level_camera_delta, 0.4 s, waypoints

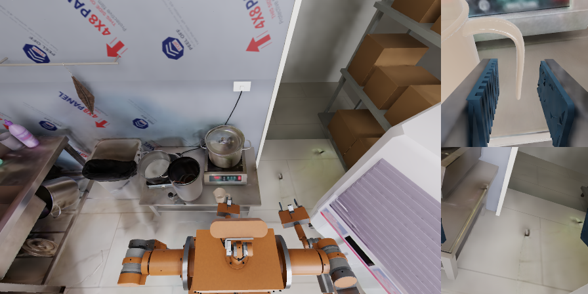R 425 1198 481, -1 39 92, 95 -28 13, 88. L 51 1386 588, 8 44 90, 99 6 -11, 25. Camera 1488, -1 78 62, 100 1 0

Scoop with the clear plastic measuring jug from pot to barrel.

R498501500500500500500 L501521535501500500501
